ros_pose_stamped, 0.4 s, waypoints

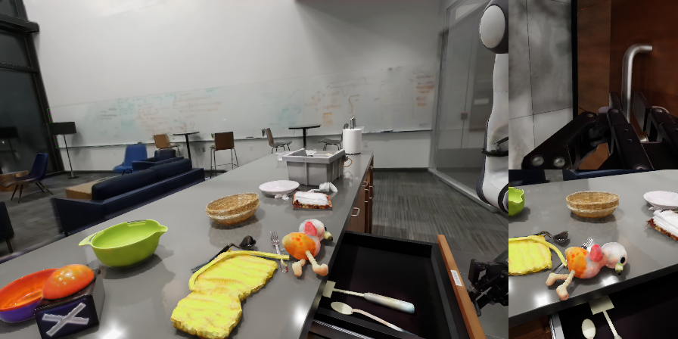R 266 -128 -99, 34 48 -81, 64 52 57, 20. Camera -25 573 404, 90 -37 -21, -39 -92 -8
pose: {position: {x: 0.2655, y: -0.1277, z: -0.0988}, orientation: {x: 0.389, y: 0.868, z: 0.302, w: 0.058}}
gripper: {position: 0.0195}

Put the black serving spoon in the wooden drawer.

pose: {position: {x: 0.2649, y: -0.1226, z: -0.0985}, orientation: {x: 0.393, y: 0.866, z: 0.305, w: 0.055}}
gripper: {position: 0.0297}
